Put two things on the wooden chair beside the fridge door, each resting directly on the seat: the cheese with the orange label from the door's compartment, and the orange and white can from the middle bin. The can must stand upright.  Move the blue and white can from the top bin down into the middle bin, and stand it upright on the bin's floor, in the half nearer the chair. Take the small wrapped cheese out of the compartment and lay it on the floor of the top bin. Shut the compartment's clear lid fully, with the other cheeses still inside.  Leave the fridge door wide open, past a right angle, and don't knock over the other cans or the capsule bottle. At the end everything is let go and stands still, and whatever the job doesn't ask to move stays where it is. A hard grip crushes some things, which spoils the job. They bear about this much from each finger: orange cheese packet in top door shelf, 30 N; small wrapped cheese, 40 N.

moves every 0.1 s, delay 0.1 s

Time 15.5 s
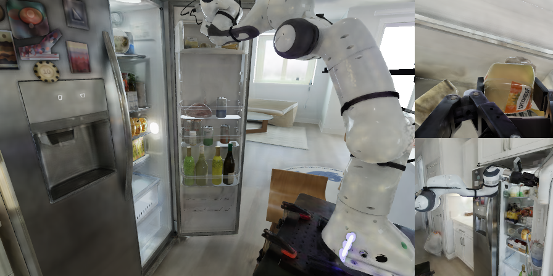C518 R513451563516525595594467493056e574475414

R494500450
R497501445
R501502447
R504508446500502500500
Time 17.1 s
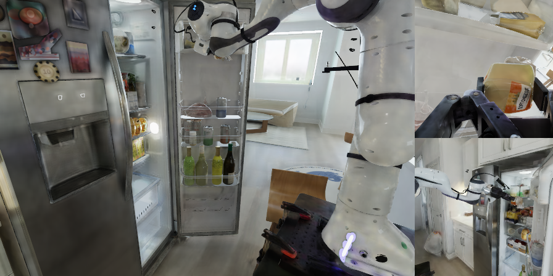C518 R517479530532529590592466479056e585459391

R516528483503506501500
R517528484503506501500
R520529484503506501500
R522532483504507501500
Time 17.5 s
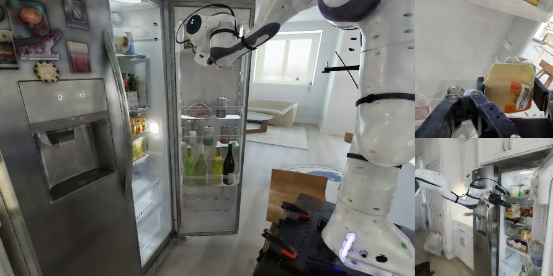C518 R520489528537529588590466473056e585459391

R519526485504506501500
R520526486504506501500
R522527486504506501500
R524531486504507501500
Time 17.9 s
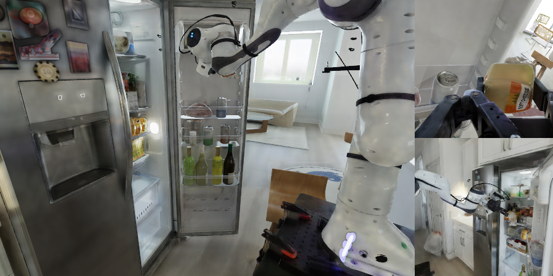C518 R526500525543530585588467467056e585459390

R520523488504505501500
R521524489504505501500
R523525490504505501500
R527529491504506501500
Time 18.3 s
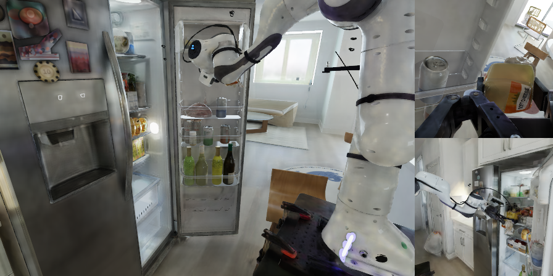C518 R532511522549531581586467460056e585459391

R523522493503505501500
R524523495503505501500
R526525495503506501500
R530530495503507501500
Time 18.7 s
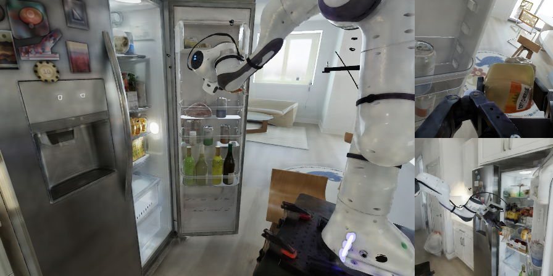C518 R539520520554531578584467456056e585459391

R525525496503505501500
R525527497503505501500
R526528497503506501500
R530532496503507501500
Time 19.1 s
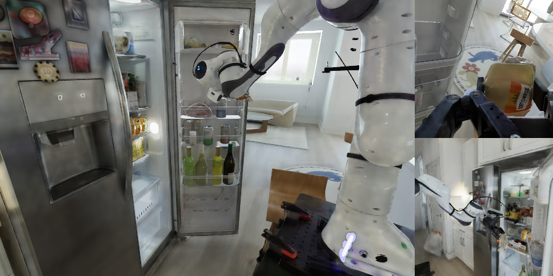C518 R546530518558532575581467451056e585460392

R525526497503506501500
R526527497503506501500
R527528497503506501500
R530532496503507501500
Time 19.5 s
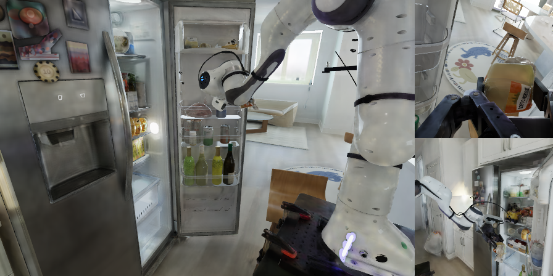C518 R553539517563532571578468446056e584460394

R525526497503506501500
R525528496502506501500
R526529496502506501500
R529533496502507502500
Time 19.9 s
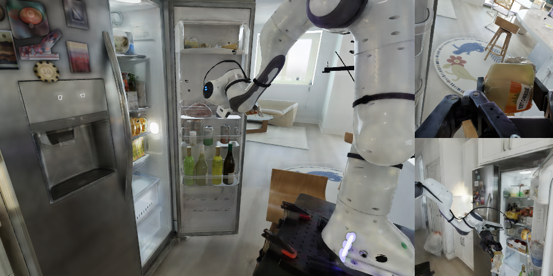C518 R560547516566531568575467442056e583462396

R525528497502506502500
R525530497502506502500
R526532497502506502500
R528536496502507503500
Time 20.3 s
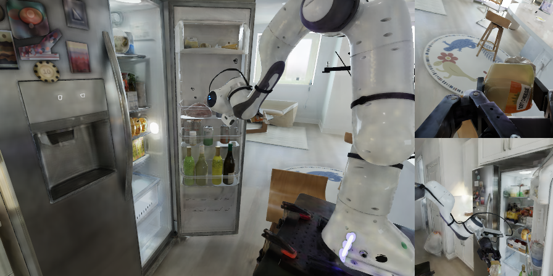C518 R568556515571531563571467437056e581463399

R523530497502506503500
R524532498502506503500
R525533498502506503500
R528537497501507503500
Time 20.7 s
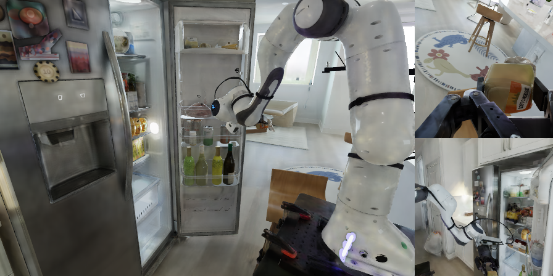C518 R576567514575531558566467432056e578466403

R523531498501505503500
R524532498501506503500
R525533497502506503500
R528537497502507503500
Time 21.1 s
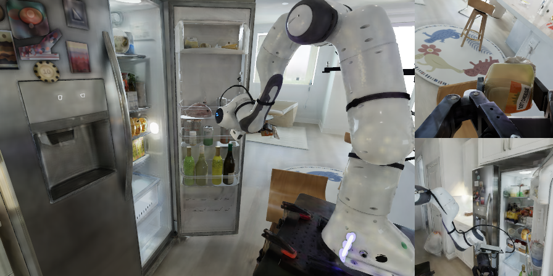C518 R584576513578532553562467429056e576469407

R523531498502505503500
R524532498502506502500
R525533498502506502500
R527536498502507503500
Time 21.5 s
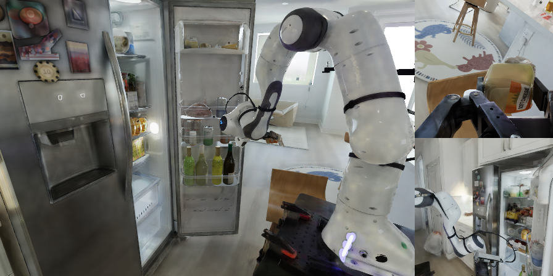C518 R590585511581533549558467426056e575472411

R522530500502506503500
R523531500502506502500
R524532501502506502500
R527537501502507502500
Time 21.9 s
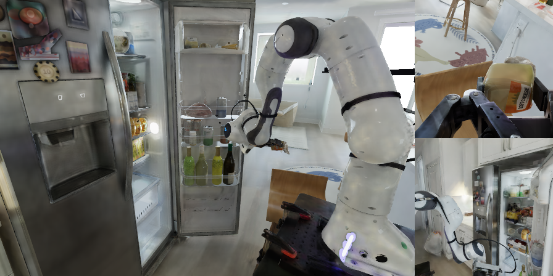C518 R598594509584534543554467422056e573477415

R522531502502506502500
R523532502502506502500
R524533502503507502500
R527537502503507502500
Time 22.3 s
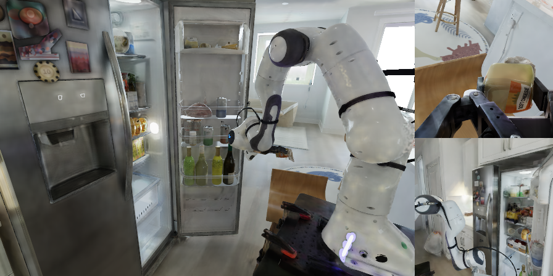C518 R605604508586534538549466420056e572482420

R522530503503506502500
R524532503502506502500
R524533502502507502500
R527537501502507502500
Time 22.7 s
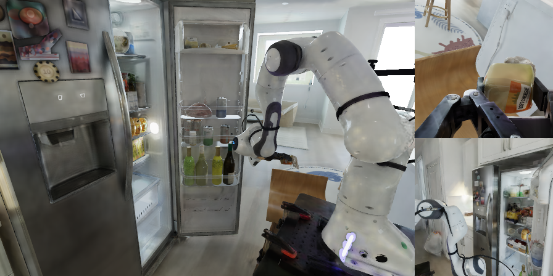C518 R613615507588535532543466416056e572489426

R523531502503506502500
R524533502503506501500
R525534502503506501500
R528537502503507501500
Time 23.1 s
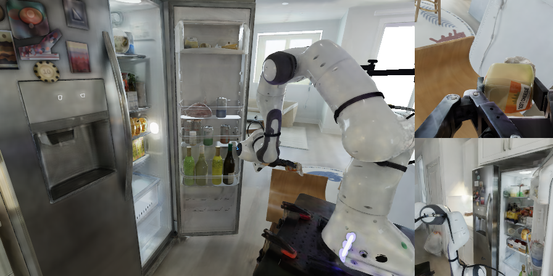C518 R621624506590536526538466414056e572496431

R523531503503506501500
R525532503503506501500
R526534503502506501500
R528537502502507501500
